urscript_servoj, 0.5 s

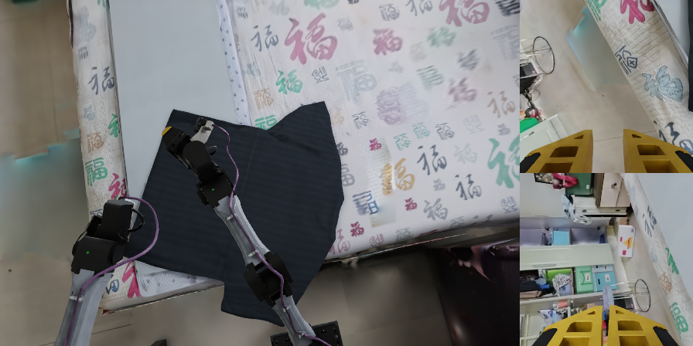R joints 19 143 130 -1 -13 83, 658 -9 249, 82 52 -24, -17 -18 -97, 0. L joints -22 116 114 -73 -34 20, 438 204 230, 41 45 -80, -47 -64 -60, 15. Camera 285 -187 1200, 21 -5 -98, -20 -98 1
servoj([0.3369, 2.4903, 2.2683, -0.0254, -0.2250, 1.4561]) # right
rq_move(255) # right
servoj([-0.3828, 2.0169, 1.9833, -1.2747, -0.5980, 0.3532]) # left
rq_move(213) # left

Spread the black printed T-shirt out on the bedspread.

rq_move(253) # right
servoj([-0.1359, 1.9582, 1.5659, -1.0482, 0.0220, 0.2872]) # left
rq_move(133) # left
